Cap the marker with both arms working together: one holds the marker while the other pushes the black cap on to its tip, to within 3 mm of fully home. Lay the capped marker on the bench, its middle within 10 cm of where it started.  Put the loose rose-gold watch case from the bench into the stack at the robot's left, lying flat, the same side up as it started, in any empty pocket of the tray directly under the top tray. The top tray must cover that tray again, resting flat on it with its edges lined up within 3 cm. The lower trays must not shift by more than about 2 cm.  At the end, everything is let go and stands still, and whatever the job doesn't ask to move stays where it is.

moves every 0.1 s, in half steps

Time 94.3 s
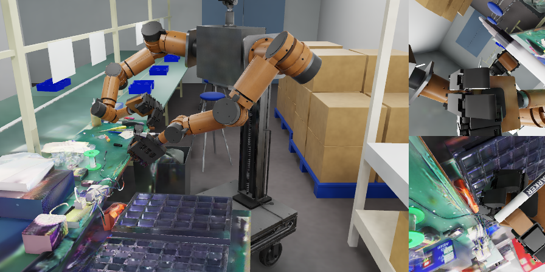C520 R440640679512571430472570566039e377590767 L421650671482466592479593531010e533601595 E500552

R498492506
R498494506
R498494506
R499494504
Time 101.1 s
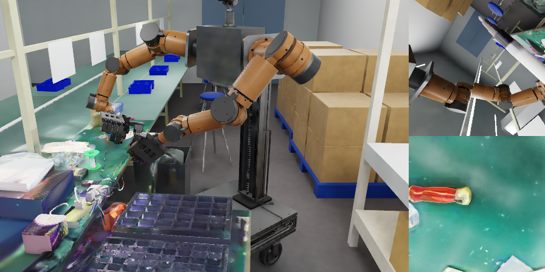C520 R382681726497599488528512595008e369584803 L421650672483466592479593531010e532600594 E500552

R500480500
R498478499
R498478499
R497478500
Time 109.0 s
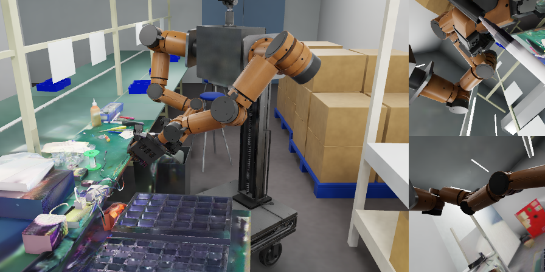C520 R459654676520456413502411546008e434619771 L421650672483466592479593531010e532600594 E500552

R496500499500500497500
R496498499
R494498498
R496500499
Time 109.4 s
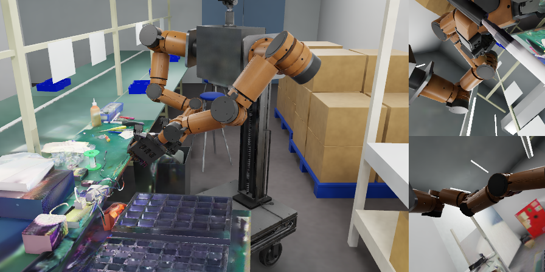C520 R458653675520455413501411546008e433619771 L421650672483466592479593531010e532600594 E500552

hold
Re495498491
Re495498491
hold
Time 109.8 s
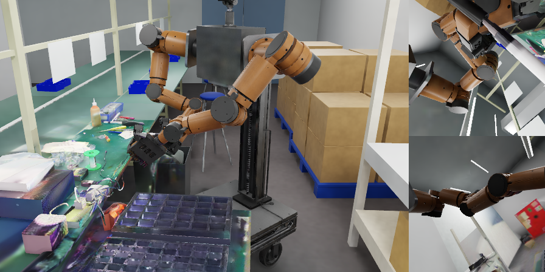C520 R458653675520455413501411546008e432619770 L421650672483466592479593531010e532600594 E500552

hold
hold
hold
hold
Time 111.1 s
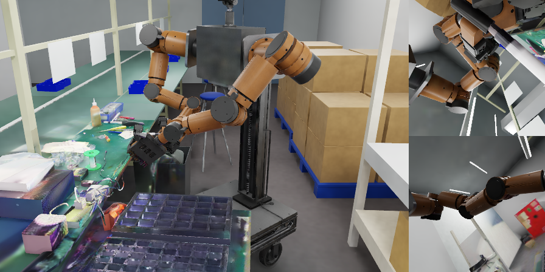C520 R455653675519455413499411546008e429619770 L421650672483466592479593531010e532600594 E500552

R494498498
R494500498
R496500499
R496500499
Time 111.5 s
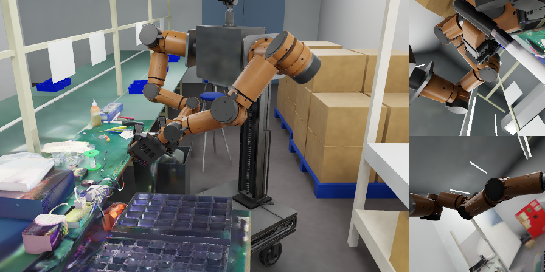C520 R454653675519455413499411546008e428619770 L421650672483466592479593531010e532600594 E500552

R496500499e489496491
Re490496490
R498498499501498496500
R497498500502500491500
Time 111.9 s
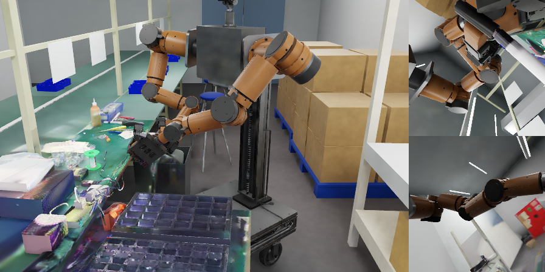C520 R453652674518455413497411545008e426618769 L421650672483466592479593531010e532600594 E500552

R497498500503500490500
R498498499503498490500
R497500500502500491500
R497500500501500493500
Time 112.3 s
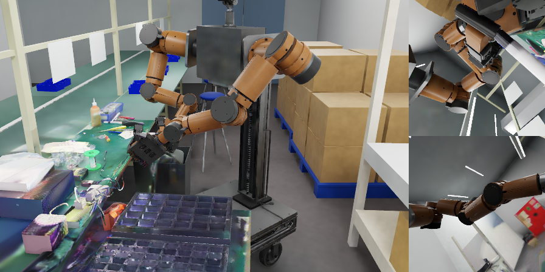C520 R453652674515455412490411544008e424618770 L421650672483466592479593531010e532600594 E500552

R498500499500500500500
R498502499499502507500
R498502499497500510500
R497502500497500510500
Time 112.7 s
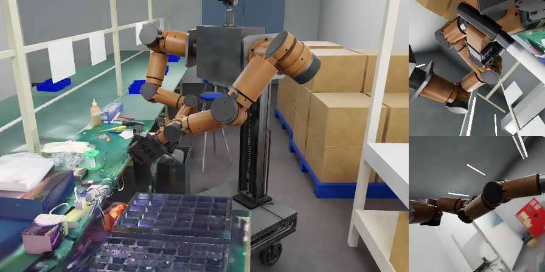C520 R453652674517455412495411545008e425618770 L421650672483466592479593531010e532600594 E500552

R497502500498502509500
R498502499498500509500
hold
hold
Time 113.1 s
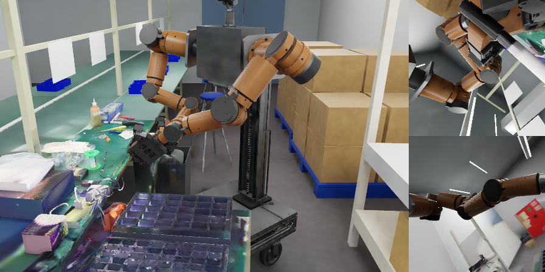C520 R452653674519455413499411545008e426618769 L421650672483466592479593531010e532600594 E500552

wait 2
R500498500
R503498500
R504500501
R506500502500500497500
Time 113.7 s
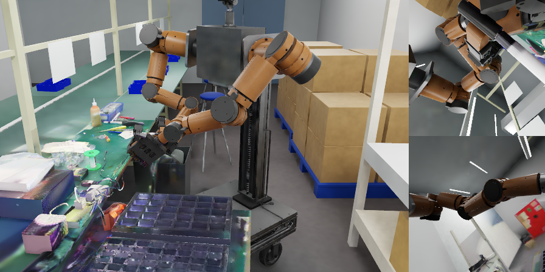C520 R453653674519455413499411546008e426618769 L421650672483466592479593531010e532600594 E500552

R504498501
hold
R500498500
R497498500
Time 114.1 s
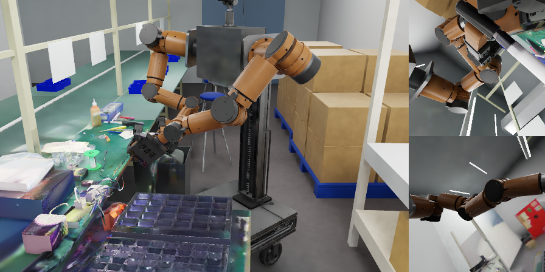C520 R453652674519455413498411546008e426618769 L421650672483466592479593531010e532600594 E500552

hold
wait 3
R498500499
R496500499
hold
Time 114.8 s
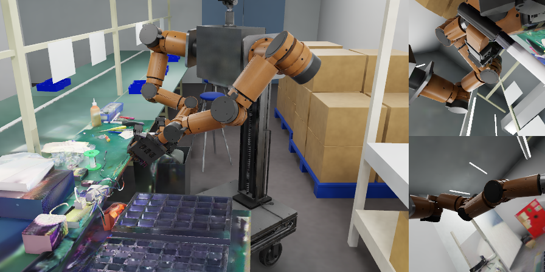C520 R452652674519455413498411546008e426618769 L421650672483466592479593531010e532600594 E500552

R498498499501500496500
R498498499502500494500
R497500500502500491500
R497500500501500488500
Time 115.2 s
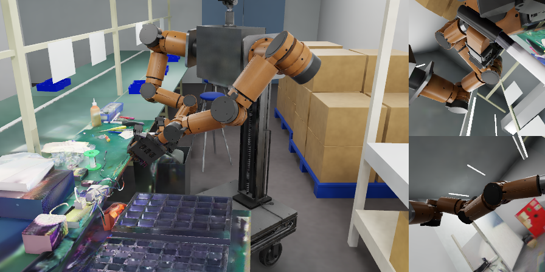C520 R452652674516455412493411545008e424618770 L421650672483466592479593531010e532600594 E500552

R497500500503500490500
R498500499503500492500
R498502499501500498500
R497502500499500504500
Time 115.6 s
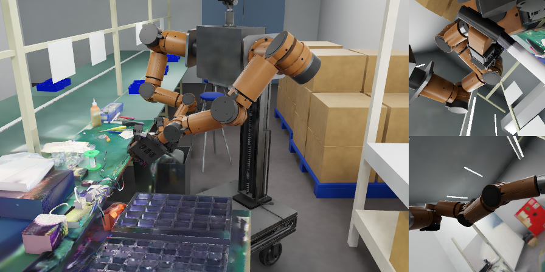C520 R452652674515456412490410543008e423618770 L421650672483466592479593531010e532600594 E500552

R497502500497500510500
R498502499496500512500
R498502499497500510500
R496502499498500509500
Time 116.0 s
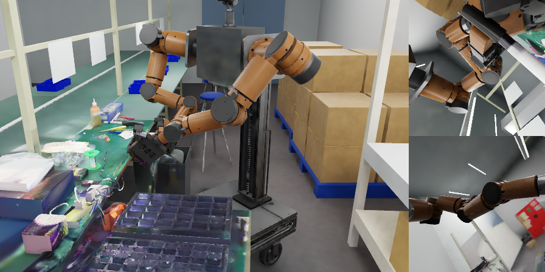C520 R451653674518455413497411545008e424618769 L421650672483466592479593531010e532600594 E500552

hold
Re500496490
Re500496490
hold
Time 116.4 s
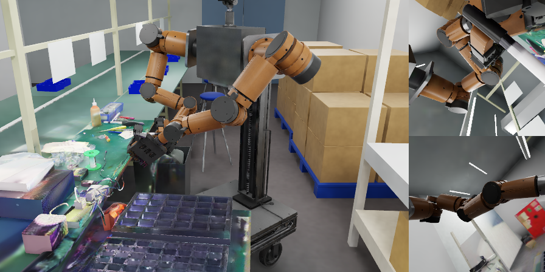C520 R451653674519455413498411546008e424618768 L421650672483466592479593531010e532600594 E500552

hold
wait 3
R498500499500500503500
R496502499
R494502498499500504500
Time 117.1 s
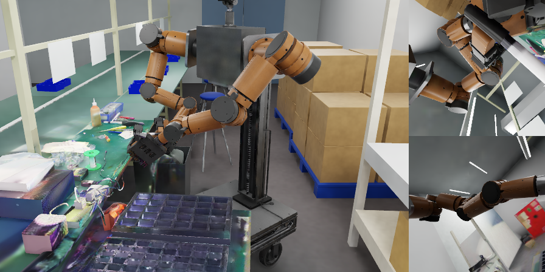C520 R450653674520455413499411546008e424618768 L421650672483466592479593531010e532600594 E500552

R491500498498502506500
R491500498498502506500
R494500498
R494498498
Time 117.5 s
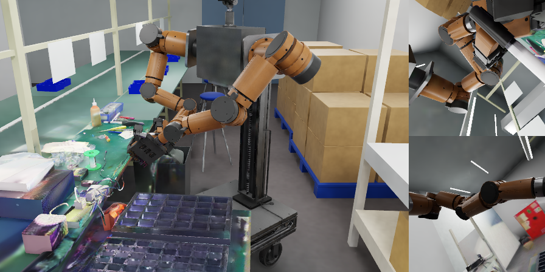C520 R449653674520455413502411546008e424618768 L421650672483466592479593531010e532600594 E500552

R494498498
R496500499
R496500499
R494500498
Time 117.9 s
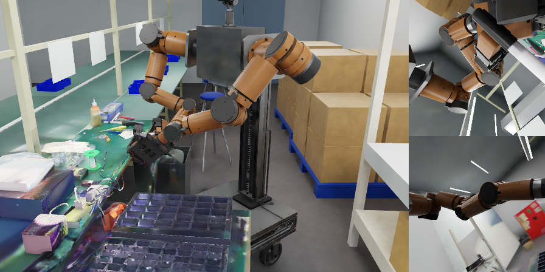C520 R448653673520455413502412547008e423618768 L421650672483466592479593531010e532600594 E500552

R494500498
R496498499
hold
hold
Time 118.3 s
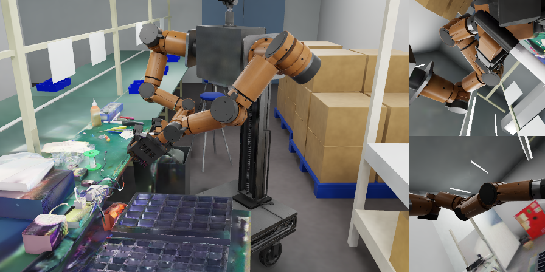C520 R447653673520455413502411546008e423617768 L421650672483466592479593531010e532600594 E500552

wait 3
R500500500
R502500501
R504500501
R506502502
R506502502
R504500501
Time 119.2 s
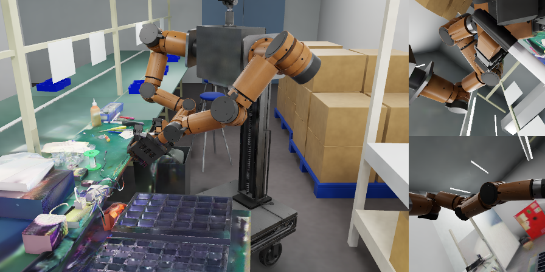C520 R448653673520455413503412547008e423618768 L421650672483466592479593531010e532600594 E500552

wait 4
R500500500
R497500500
R496500499
R494500498
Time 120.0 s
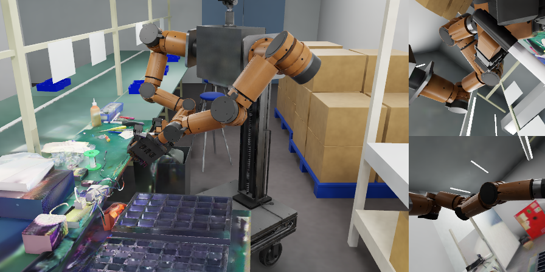C520 R448653673520455413503412546008e423618768 L421650672483466592479593531010e532600594 E500552

R494500498
R496500499
R496500499
hold
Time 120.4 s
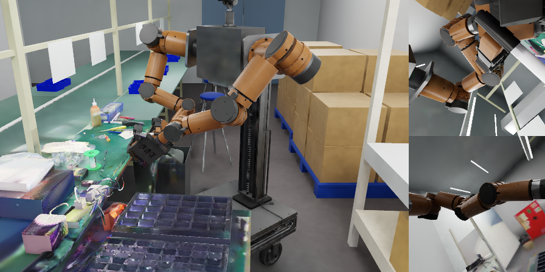C520 R447653673520455413503412546008e423617768 L421650672483466592479593531010e532600594 E500552

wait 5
R502500501
R504500501
R504500501
R504500501
R506500502
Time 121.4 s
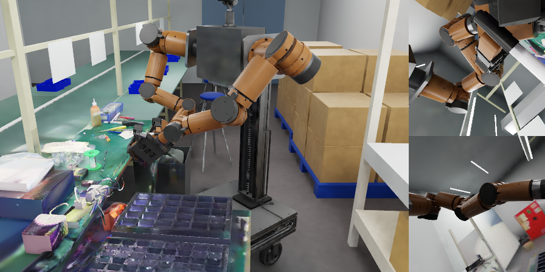C520 R447653673520455413503412547008e423617768 L421650672483466592479593531010e532600594 E500552

R506500502
R504500501
hold
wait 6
R507502501
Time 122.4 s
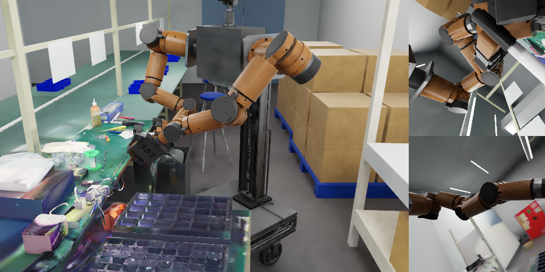C520 R448653673520455413503412547008e424618768 L421650672483466592479593531010e532600594 E500552

R512502501
R513500503
R513500503502500497500
R507500501
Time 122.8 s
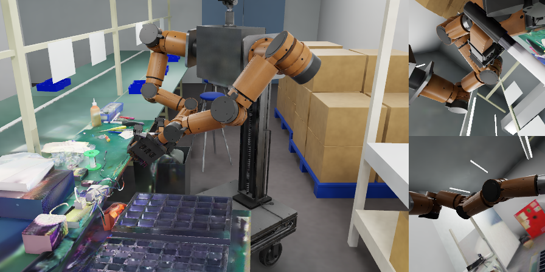C520 R451653674520455413502411546008e426618768 L421650672483466592479593531010e532600594 E500552

hold
hold
R494500501499500502500
R490500500
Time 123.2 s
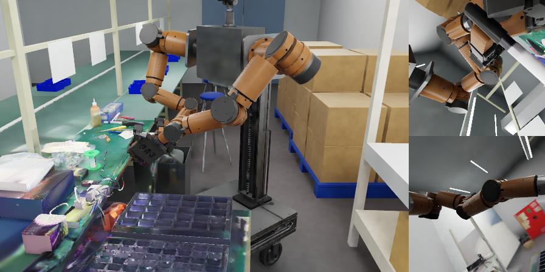C520 R450653674520455413502411546008e425618768 L421650672483466592479593531010e532600594 E500552

R490500497
R492500497499500502500
R493500499
R493500499
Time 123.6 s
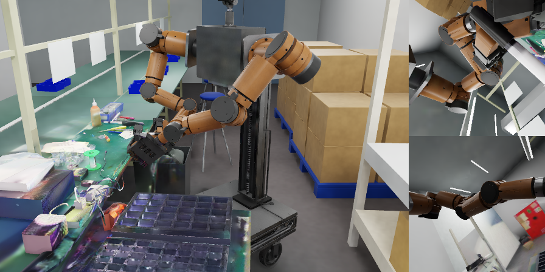C520 R449653674520455413503411546008e424618768 L421650672483466592479593531010e532600594 E500552

R493500499
R494498498
R494498498
R496500499
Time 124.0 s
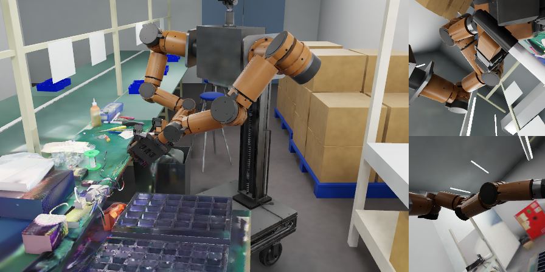C520 R448653673520455413503412547008e423617768 L421650672483466592479593531010e532600594 E500552

R496500499
R496500499
R496500499
R496498499
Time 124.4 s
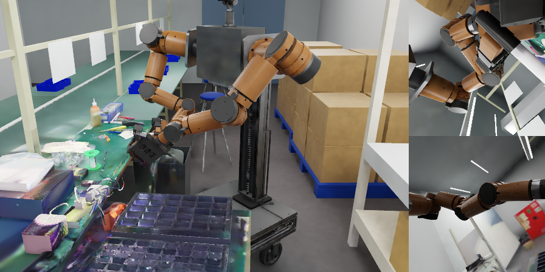C520 R447653673521455413502411546008e422617768 L421650672483466592479593531010e532600594 E500552

hold
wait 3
R500500500
R503500500
R504500501
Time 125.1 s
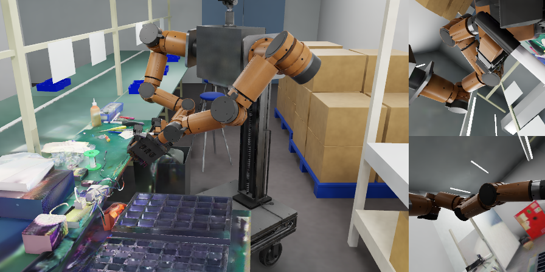C520 R447652673520455413503412547008e423617768 L421650672483466592479593531010e532600594 E500552

R504502501
R506502502e500496490
R506500502e500496490
R506500499
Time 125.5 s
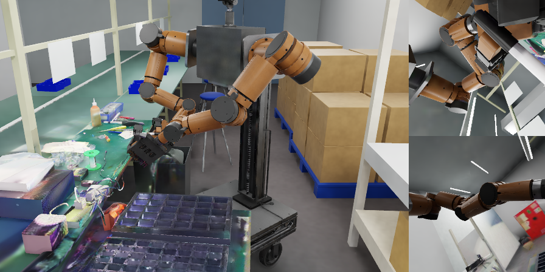C520 R448653673520455413503412547008e423617767 L421650672483466592479593531010e532600594 E500552

hold
hold
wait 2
R507500501
R513502503
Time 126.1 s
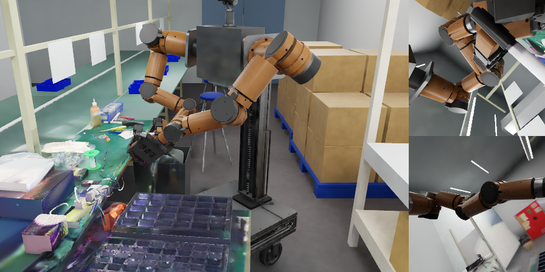C520 R449653673520455413503412547008e424617767 L421650672483466592479593531010e532600594 E500552

R509502502
R507500501
R509500502501500498500
R508500503
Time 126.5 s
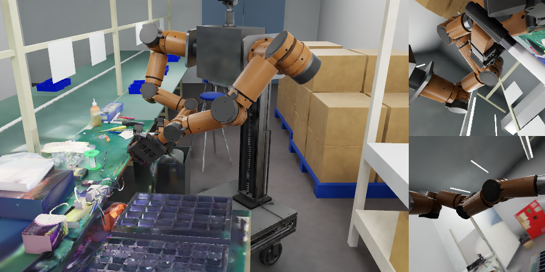C520 R451653674520455413502411546008e425617766 L421650672483466592479593531010e532600594 E500552

hold
hold
R497500498
R492500497
R491500498
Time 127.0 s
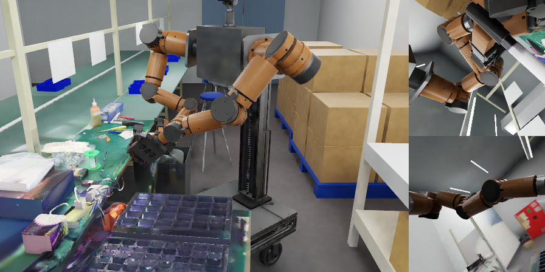C520 R450653674520455413502411546008e425617766 L421650672483466592479593531010e532600594 E500552

R493500499
R493500499499500502500
R494498498
R496498499
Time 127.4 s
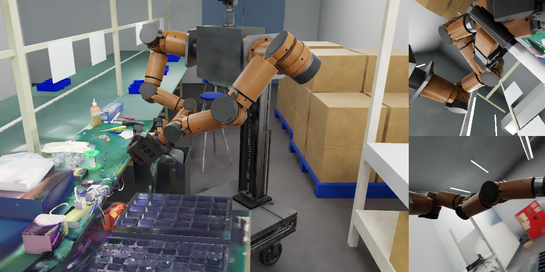C520 R449653673520455413502411546008e424617767 L421650672483466592479593531010e532600594 E500552

R496500499
R496500499
R496500499
R496500499
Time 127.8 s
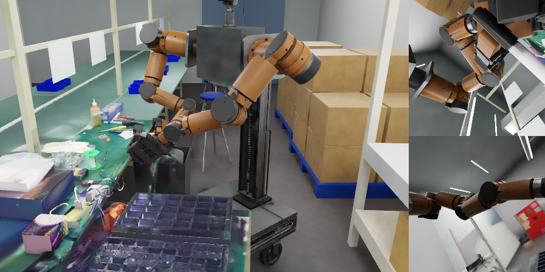C520 R448653673520455413502411546008e423617767 L421650672483466592479593531010e532600594 E500552

R496498499
R496498499
R496500499
R496500499
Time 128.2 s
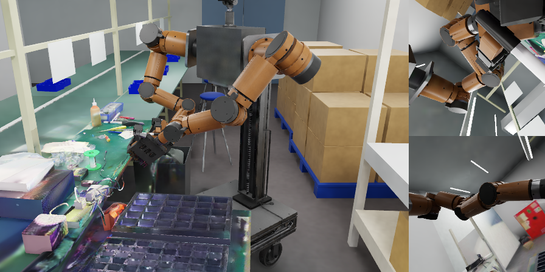C520 R447653673520455413502411546008e422617767 L421650672483466592479593531010e532600594 E500552

R496498499
R494498498
R496500499
hold
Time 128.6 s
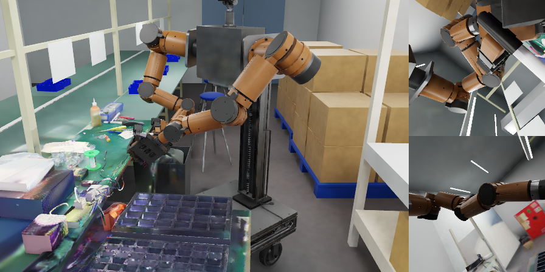C520 R446653673521455413502411546008e421617767 L421650672483466592479593531010e532600594 E500552

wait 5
R502500501
R504500501
R504500501
R504500501
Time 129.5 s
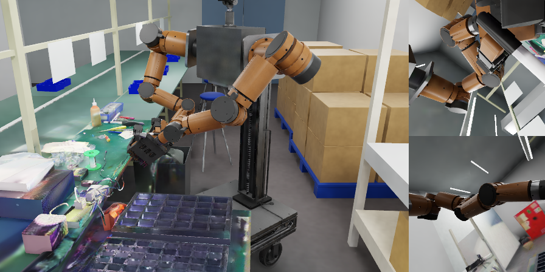C520 R447653673520455413503412547008e422617767 L421650672483466592479593531010e532600594 E500552

R504500501
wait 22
R498500499
R496500499
R496500499
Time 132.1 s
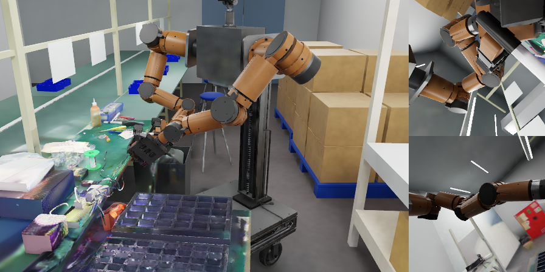C520 R447653673520455413503411546008e422617767 L421650672483466592479593531010e532600594 E500552

R494500498
R494500498
R493498499
R493498499
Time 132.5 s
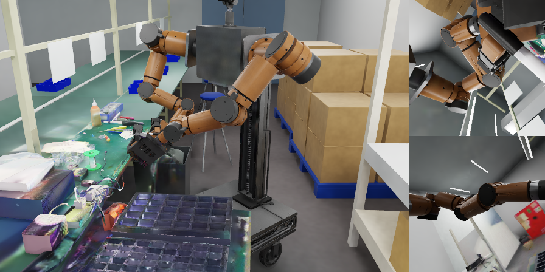C520 R446653673521455413502411546008e421617767 L421650672483466592479593531010e532600594 E500552

R496500499
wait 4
R500500500
R503500500
R504500501
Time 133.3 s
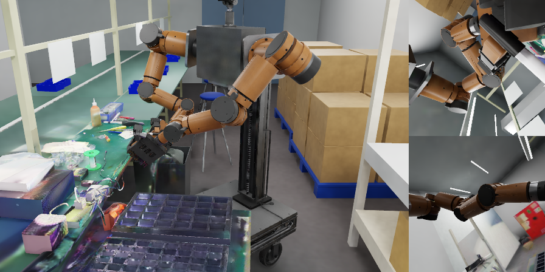C520 R446653673520455413503412547008e421617767 L421650672483466592479593531010e532600594 E500552

R506500502
R506500502
R504500501
R504500501
